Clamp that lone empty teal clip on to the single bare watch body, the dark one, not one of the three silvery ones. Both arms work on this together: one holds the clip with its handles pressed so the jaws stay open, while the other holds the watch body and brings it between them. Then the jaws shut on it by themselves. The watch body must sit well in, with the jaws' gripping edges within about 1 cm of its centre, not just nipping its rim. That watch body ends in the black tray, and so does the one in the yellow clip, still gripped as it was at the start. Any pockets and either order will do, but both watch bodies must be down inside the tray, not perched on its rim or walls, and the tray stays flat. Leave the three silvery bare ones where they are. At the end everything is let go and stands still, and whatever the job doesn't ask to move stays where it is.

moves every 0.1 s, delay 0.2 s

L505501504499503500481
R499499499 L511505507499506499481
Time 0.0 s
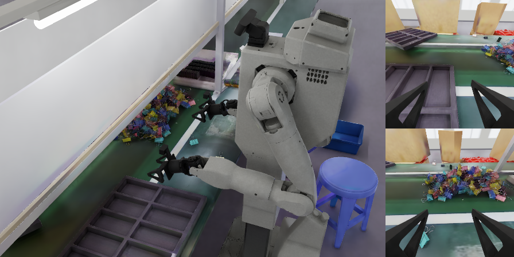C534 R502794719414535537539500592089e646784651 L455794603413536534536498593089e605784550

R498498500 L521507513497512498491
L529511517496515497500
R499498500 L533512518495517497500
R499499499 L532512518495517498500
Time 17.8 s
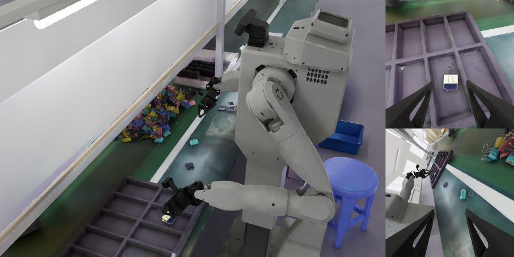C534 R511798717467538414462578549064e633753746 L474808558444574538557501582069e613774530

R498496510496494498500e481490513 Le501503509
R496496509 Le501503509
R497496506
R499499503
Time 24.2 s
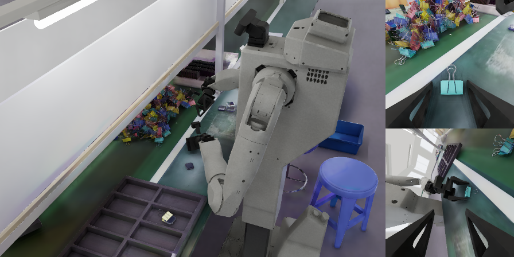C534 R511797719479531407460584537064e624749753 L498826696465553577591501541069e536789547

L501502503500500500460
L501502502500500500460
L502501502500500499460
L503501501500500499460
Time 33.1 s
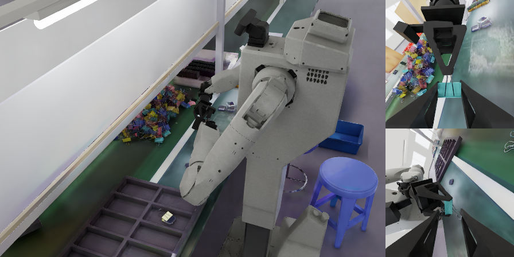C534 R507800706481536409462583541043e617739760 L507802703481546586589545495042e507776547

R500499500500500500494
R500500500500500500504
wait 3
L500500500500500500530
L499500500500500500530
L500500500500500500526
L500500500500500500507
hold
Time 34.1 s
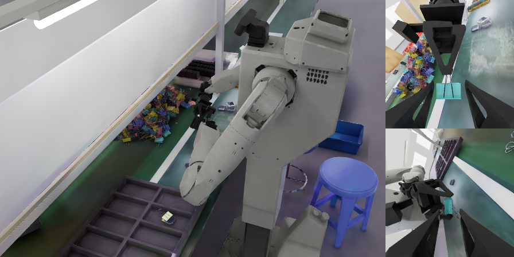C534 R507799706481535408462584540040e617739760 L507802703481546586589545495066e507776547

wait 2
L500499494
L501497489
R500500500500500500490 L501496478
L503493472
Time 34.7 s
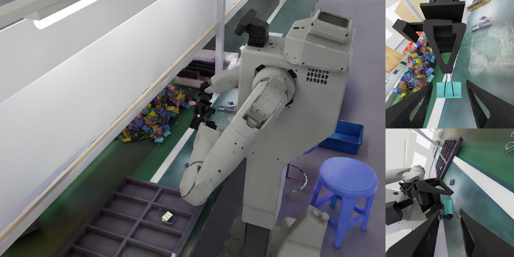C534 R507799706481535408462583540040e617739760 L507802702481547586589545495069e507775546

R500500500500500500464 L502496467499502500500
R500500500500500500468e497493504 L500498467497504499500
R500500500500500500481e497492504 L496500470495509499500
R498497502500500501483 L493500474494513499500
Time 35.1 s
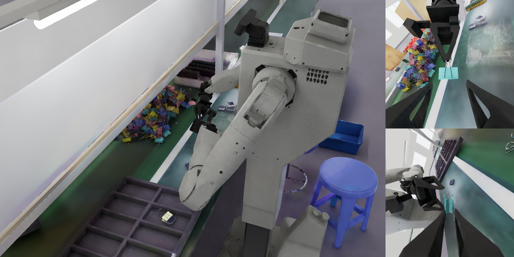C534 R507799706481535408462583540019e617739761 L508800691482548586589545493069e506772536

R498498502500500501483 L488500476493515499500
R501502499500500500483 L485500477492516499500
R502502499 L484500478492516500500
L485501479493516500500
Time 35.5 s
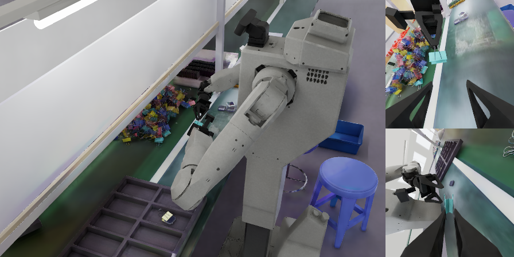C534 R506798706481536409461583541018e616737761 L507802681501557582587540471069e499762528

L485504478492516499500
Re496493504 L486504478492516499500
Re496493504 L484502479492516499500
R498498502 L485502480492517499500
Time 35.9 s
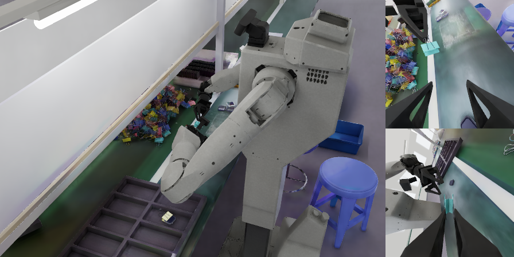C534 R507799706481535408461583540018e616737762 L504804670525567570576531443069e489751525

R498497502 L485503480492517500500
R502502499 L486503480492516500500
R502503498 L487503480492516499500
L488503481493517499500
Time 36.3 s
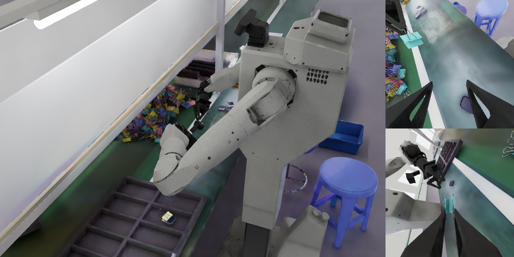C534 R506798707480536409461582541018e616735762 L500806662540573555562523425069e483744526

L487503481493517499500
L489503482492517499500
Re497494503 L493500492496510499500
Re497493503 L493501494497508500500
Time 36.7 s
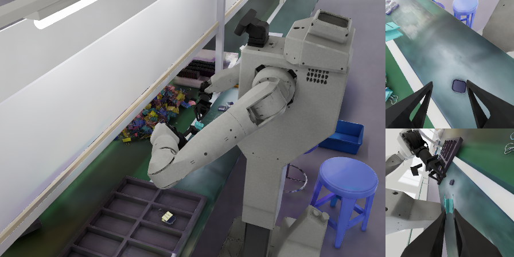C534 R507799706481536408461583540018e616735763 L496808652553577534542511410069e479739528

R499498502 L495504489496510499500
R498497502 L497505490495510499500
L496504496497506500500
R502502499 L498504498499505500500e502508506
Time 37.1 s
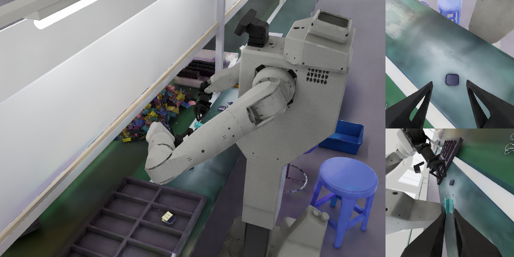C534 R506799706481536409461583540018e615734763 L493810647558578521529504404069e477738532

R501501499 L500507497499504499500e504510504
L502508497499503499500
L504509498
L503508500
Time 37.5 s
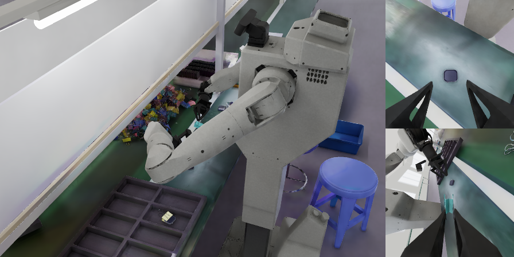C534 R506799706481536409461583540018e615734763 L491811646559579516524502403069e476739534

L502506501
Re498495502 L503504500
Re498495502 L502502501
R499498502 L501501501
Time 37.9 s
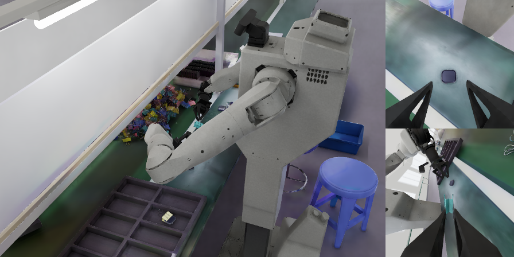C534 R507799706481535408461583540018e615733764 L492814645560579514522501403069e477740535

R499498501 L502501501
R502502499 L502501501
R501502499 L502501501
hold
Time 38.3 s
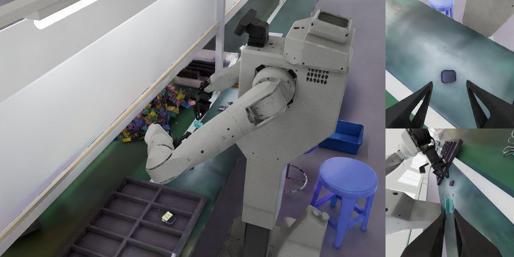C534 R506798706481536409461583541018e614732764 L492814645560579514522501403069e477740535

hold
hold
hold
hold
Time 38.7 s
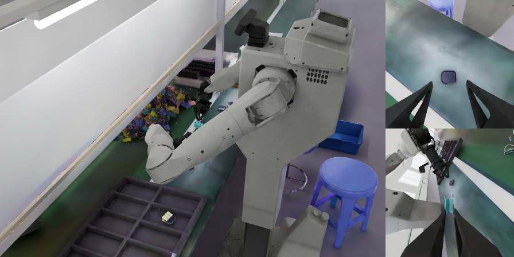C534 R506798706481536409461583540018e614732764 L492814645560579514522501402069e477741535

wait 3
L500503501
L500507501499501500500
L501514502
L502517502
L502512501
L502510500e506511502
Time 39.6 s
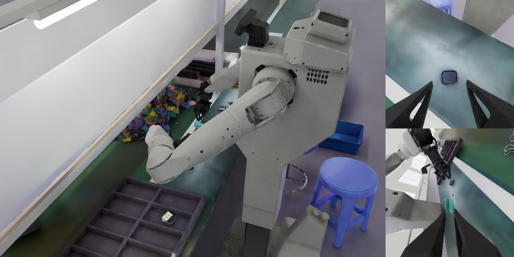C534 R506799706481536409461583540018e614732764 L492818646560579513521501402069e477742536

L500510501e507511502
L502511500
L503510500
L502508500
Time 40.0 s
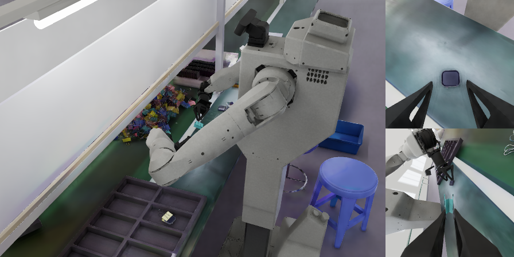C534 R506799706481536409461583540018e614732764 L493822646560579514521501402069e479745537

L500507501
L500506500
L501506500
L501506500
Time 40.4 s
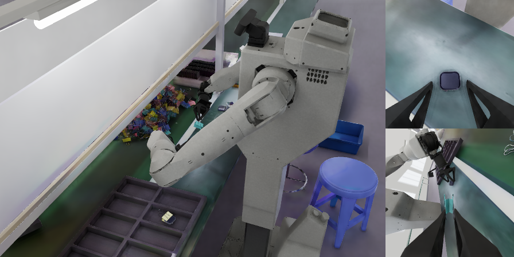C534 R506799706481536409461583540018e614732764 L494825646560579513521500402069e480747538

L500503500
hold
hold
hold
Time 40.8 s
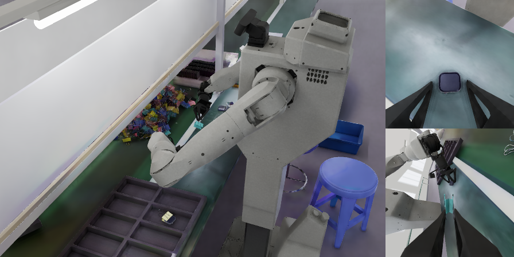C534 R506799706481536409461583540018e614732764 L494827646560579513521500402069e480747539

L499500500500500500460
L499500500500500500460
L499500500499500500460
L500500500499500500460
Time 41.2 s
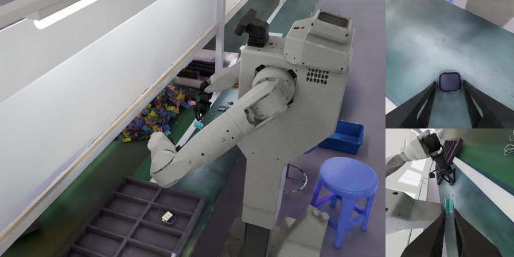C534 R506799706481536409461583540018e614732764 L494827647560579513521501402050e480747539

L500500500500500500460
L500500500500500500460
L500500500
hold
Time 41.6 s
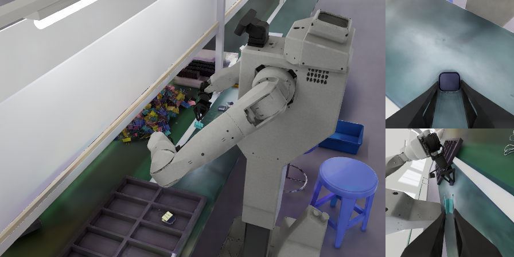C534 R506799706481536409461583540018e615732764 L494827647560579513521500402045e480747539

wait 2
R504500495498503500490 L500495500
R507500490497506500490 L500489500
R517501480494510499490 L500479499
R523502474492513498490 L501470500501499500490
R527502470491514498490 L499468498503495502490
R528503469492515498490 L498470496505492503490
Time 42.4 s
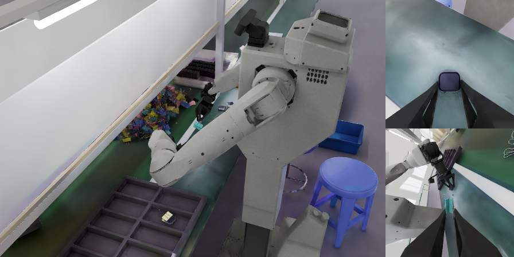C534 R508797701469530410465585540018e619731764 L496823647560579512520499402045e480746538

R521502478494510499490 L500481495504494502490
R520501478494509499490 L501484493504492502490
R519501476493513499490 L502481494506488503490
R517499478493510499490 L504483495506492502490
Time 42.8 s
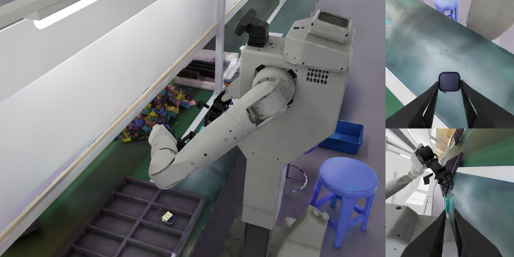C534 R516799690451521415474589537018e629727763 L495813646555580523531506405045e480741528

R520501477493510499490 L503486490505492502490
R520502475493514499490 L502484492506488504490
R518500478494509499490 L506484494505492503490
R520501475494509499490 L506486492504492502490
